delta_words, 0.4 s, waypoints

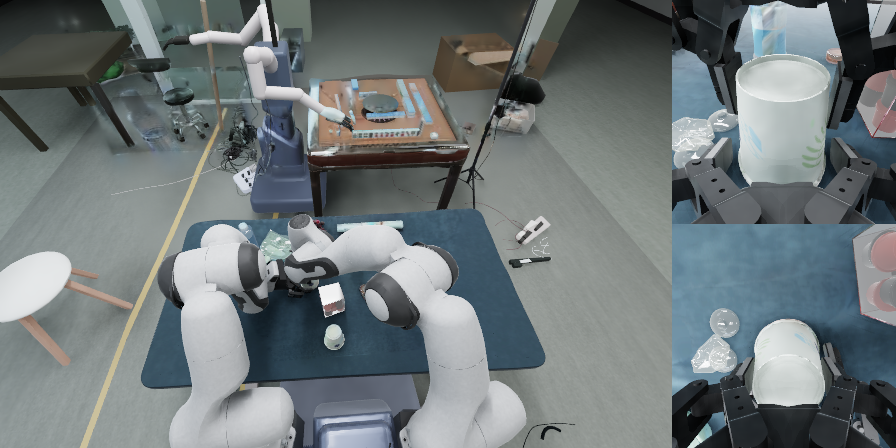R -126 1050 588, 0 100 -1, 7 -1 -100, 58. L -132 1101 587, 85 47 24, 28 0 -96, 84. Camera 1117, -1 78 63, 100 2 0

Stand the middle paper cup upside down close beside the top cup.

R left 1 up 31 tipaway 0 open 1 L down 1 tipaway 0 open 1
